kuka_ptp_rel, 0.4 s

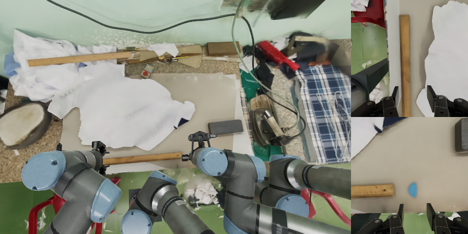R joints -15 -85 -127 -59 90 77, 228 43 112, -1 -1 -100, -3 -100 1, 40. L joints -37 -54 -131 -86 90 -37, 250 419 206, 0 0 -100, 100 0 0, 49. Camera 276 162 849, 20 -5 -98, -8 -100 4

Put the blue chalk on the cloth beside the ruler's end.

R: PTP_REL {A1 -0.04, A2 -0.14, A3 0.03, A4 0.11, A5 0.00, A6 -0.04}
R: GRIP(39.5)
L: GRIP(49.5)
